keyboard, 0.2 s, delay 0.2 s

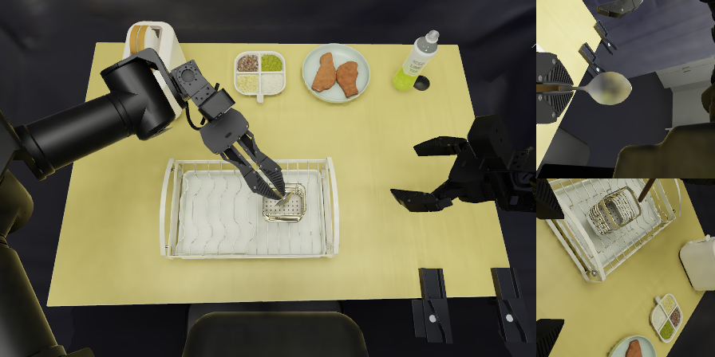R 267 633 228, -58 76 31, 55 8 83, 108. L 19 588 173, 64 44 -63, -75 19 -63, 7. Camera 870, 1 95 32, 100 -1 0

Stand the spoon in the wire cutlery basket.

L> d6 s3 l1 x7
